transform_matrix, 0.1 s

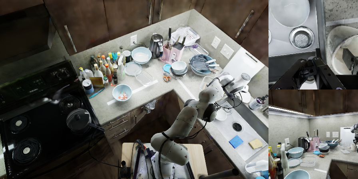R 537 -629 90, 11 -8 -99, 92 40 7, 45. Camera -256 219 1456, 53 0 -85, 1 -100 0
matrix: -0.386 0.916 0.108 0.537 0.915 0.395 -0.080 -0.629 -0.116 0.067 -0.991 0.090; gripper: 0.045

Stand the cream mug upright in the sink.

matrix: -0.393 0.911 0.124 0.540 0.909 0.405 -0.100 -0.631 -0.142 0.073 -0.987 0.082; gripper: 0.044
